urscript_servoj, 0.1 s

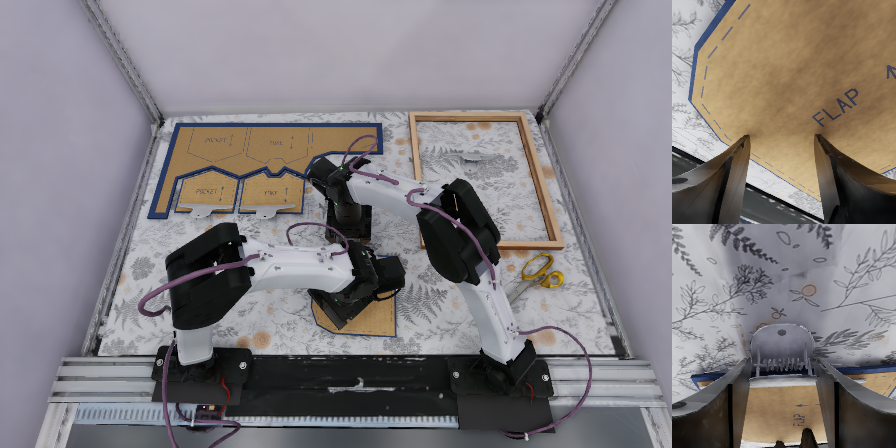R joints 45 130 102 -59 7 48, 292 6 21, 11 -4 -99, -3 -100 4, 51. L joints -69 109 71 -58 -14 -114, 123 6 24, 17 19 -97, 70 -72 -1, 49. Camera -126 1 855, 49 4 -87, 4 -100 -2
servoj([0.7837, 2.2637, 1.7774, -1.0265, 0.1199, 0.8317]) # right
rq_move(107) # right
servoj([-1.2099, 1.9057, 1.2339, -1.0166, -0.2447, -1.9899]) # left
rq_move(111) # left

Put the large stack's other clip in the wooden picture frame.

servoj([0.7278, 2.3610, 1.9769, -1.1086, 0.1216, 0.7704]) # right
rq_move(227) # right
servoj([-1.2167, 1.9414, 1.1890, -1.0213, -0.1999, -1.9853]) # left
rq_move(110) # left
